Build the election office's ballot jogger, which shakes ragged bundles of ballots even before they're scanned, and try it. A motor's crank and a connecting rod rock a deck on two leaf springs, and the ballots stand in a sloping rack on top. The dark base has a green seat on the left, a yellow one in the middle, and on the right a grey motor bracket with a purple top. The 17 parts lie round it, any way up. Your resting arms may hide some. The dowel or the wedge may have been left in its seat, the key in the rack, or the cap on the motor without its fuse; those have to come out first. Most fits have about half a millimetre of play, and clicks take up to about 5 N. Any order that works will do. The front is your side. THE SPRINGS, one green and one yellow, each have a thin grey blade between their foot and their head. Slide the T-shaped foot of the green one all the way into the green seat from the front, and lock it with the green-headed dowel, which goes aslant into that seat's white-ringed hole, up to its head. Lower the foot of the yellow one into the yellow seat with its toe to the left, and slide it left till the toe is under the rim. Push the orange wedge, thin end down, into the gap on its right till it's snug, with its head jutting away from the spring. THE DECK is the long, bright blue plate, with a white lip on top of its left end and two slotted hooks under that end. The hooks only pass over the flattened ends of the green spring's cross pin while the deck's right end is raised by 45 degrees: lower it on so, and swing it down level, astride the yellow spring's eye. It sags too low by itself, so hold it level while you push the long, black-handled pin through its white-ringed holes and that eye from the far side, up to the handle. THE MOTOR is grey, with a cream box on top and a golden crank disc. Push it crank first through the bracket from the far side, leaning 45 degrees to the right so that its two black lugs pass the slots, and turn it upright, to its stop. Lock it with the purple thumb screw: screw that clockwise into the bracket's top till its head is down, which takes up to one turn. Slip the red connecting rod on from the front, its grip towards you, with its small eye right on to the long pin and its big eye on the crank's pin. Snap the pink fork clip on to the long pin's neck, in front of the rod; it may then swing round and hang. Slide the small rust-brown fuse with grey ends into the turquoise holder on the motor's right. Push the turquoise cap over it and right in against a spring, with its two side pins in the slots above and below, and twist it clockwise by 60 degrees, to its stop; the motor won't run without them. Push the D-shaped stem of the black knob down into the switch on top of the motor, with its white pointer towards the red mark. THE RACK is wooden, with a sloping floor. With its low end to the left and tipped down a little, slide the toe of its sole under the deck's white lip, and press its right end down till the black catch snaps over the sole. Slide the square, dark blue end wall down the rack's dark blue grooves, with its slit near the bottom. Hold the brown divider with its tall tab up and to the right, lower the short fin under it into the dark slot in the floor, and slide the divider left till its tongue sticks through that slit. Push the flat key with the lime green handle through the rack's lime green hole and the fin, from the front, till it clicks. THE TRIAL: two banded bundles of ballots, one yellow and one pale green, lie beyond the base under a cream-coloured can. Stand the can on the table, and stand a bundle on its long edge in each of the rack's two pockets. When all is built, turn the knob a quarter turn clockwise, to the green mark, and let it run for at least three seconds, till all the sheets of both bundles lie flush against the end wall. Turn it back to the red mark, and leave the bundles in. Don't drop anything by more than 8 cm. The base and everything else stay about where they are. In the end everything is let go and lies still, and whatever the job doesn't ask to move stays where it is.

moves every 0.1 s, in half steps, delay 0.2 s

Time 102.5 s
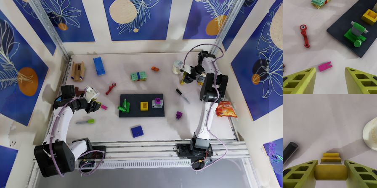C560 R568726409452587512526501597035 L433701355553570548567499426041

R497492496497502501490
R498484490495502502490
R492466489
R484450488
R457434484496502498490
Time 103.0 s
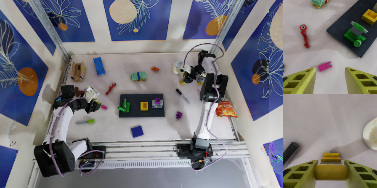C560 R567725409452587512526501597035 L433701355553570548567499426041

R432420481
R405406471501500498490
R394384467504500495490
R392372462509502495490
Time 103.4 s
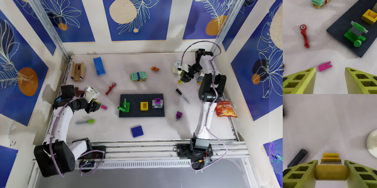C560 R560721407451587507523505597035 L433701355553570548567499426041

R394374458506504496490
R398382458505504498490
R403388458504504497490
R403388463507504499490
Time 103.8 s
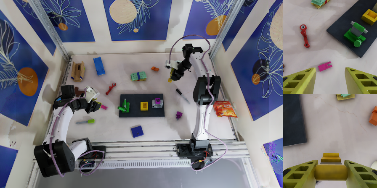C560 R540708402452587505517504598035 L433701355553570548567499426041

R401384466510504498490
R409396468514504502490
R421414467516504503490
R445444472512506503490
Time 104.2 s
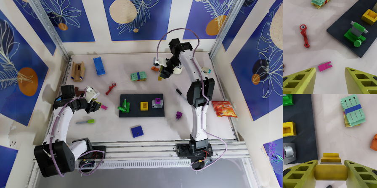C560 R521695397451587505512501599035 L433701355553570548567499426041

R458462462514506504490
R463476452515504505490
R466482451518502504490
R461480457523502509490
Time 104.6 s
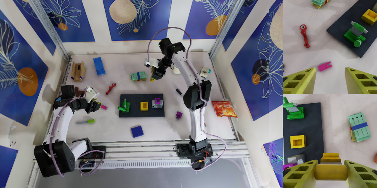C560 R511692389451587502509503600035 L433701355553570548567499426041

R462484460523502509490
R465494452520502509490
R473486474520504509490
R471490473520504509490
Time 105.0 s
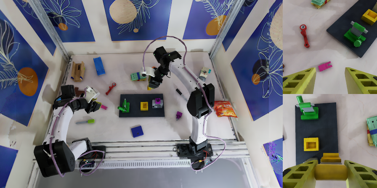C560 R505695376452588499504504600035 L433701355553570548567499426041

R469496472522504510490
R467506458520502509490
R469518463517500510490
R473522483519502511490
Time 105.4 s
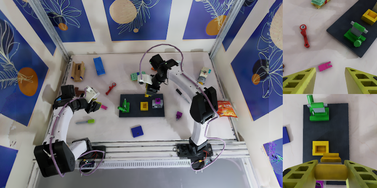C560 R502700367452588497501504600035 L433701355553570548567499426041

R481524498519504511490
R488520507517506510490
R491510514519506511490
R491500518519506511490
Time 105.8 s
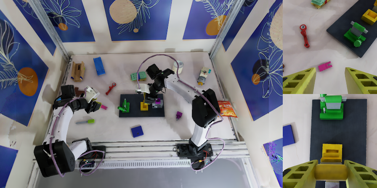C560 R499709359453588494497506600035 L433701355553570548567499426041

R493496519517506510490
R493486519517506510490
R494486517516506508490
R496490514514506507490
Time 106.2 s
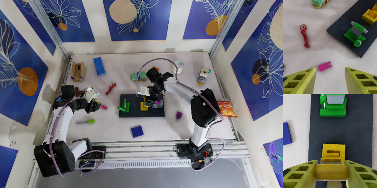C560 R499714358453588494497505600035 L433701355553570548567499426041

R498494510513506506490
R498494510513506506490
R498494510513506506490
R498494510513506506490
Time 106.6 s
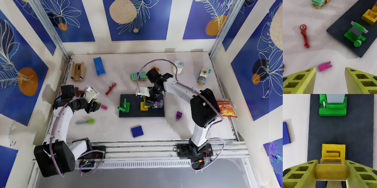C560 R499715358453588494497505600035 L433701355553570548567499426041

R498492510513506506490
R497488512513506506490
R495484515513506506490
R493482514513506506490
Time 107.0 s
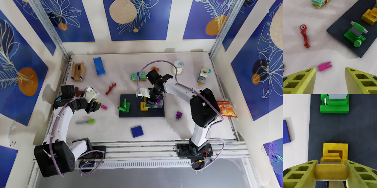C560 R500717357454588493497506600035 L433701355553570548567499426041

R493482514514506507490
R493482514514506507490
R496482514513506506490
R496482514510504507490
R495488511506504505490
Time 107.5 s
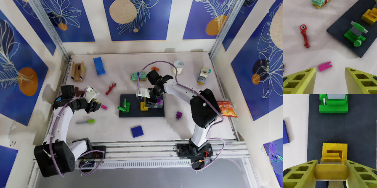C560 R500717357453588496498504600035 L433701355553570548567499426041

R497496505
hold
hold
hold
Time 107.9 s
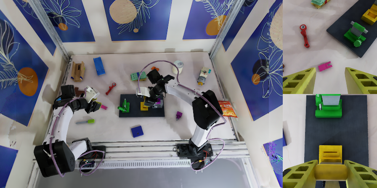C560 R499715359451587500500500600035 L433701355553570548567499426041

R502502501
R502504505501500503490
R505508504
R506510501
R504504502
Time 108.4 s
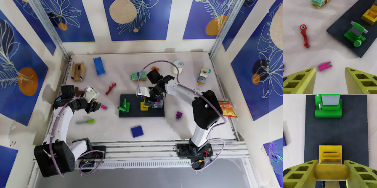C560 R499715359451587500500500600035 L433701355553570548567499426041

hold
R500494504
R500494504
R501494503
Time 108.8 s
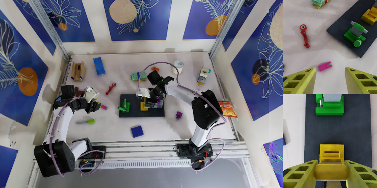C560 R499717358451587500500500600035 L433701355553570548567499426041

R501496503
hold
hold
hold
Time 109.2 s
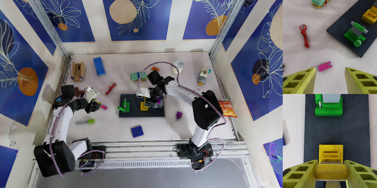C560 R499716359451587500500500600035 L433701355553570548567499426041

hold
R496498498
hold
hold
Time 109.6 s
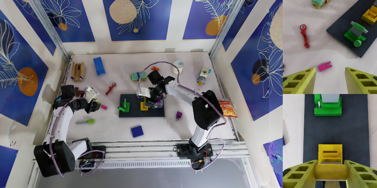C560 R500716359450587500501500600035 L433701355553570548567499426041

hold
R498500499
R497502501
R496504500
R496504500
R495508497
R496510498
R496512498
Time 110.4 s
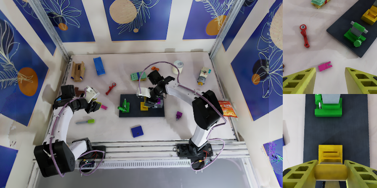C560 R499716359450586500500500600035 L433701355553570548567499426041

R499514497
R500514496
R500516496
R500516496
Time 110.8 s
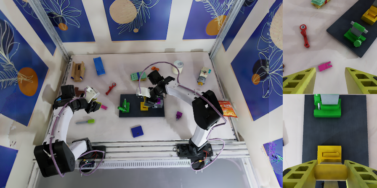C560 R499716359449586501500499600035 L433701355553570548567499426041

R499514497
R499516497
R499516497
R500518496
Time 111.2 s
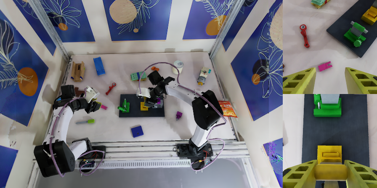C560 R499717359449586501500499600035 L433701355553570548567499426041

R500520496
R500520496
R498520495
R498520495
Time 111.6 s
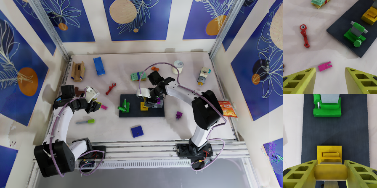C560 R499717359449586501500498600035 L433701355553570548567499426041

R500520496
R500518496
R500518496
R500518496495500497490
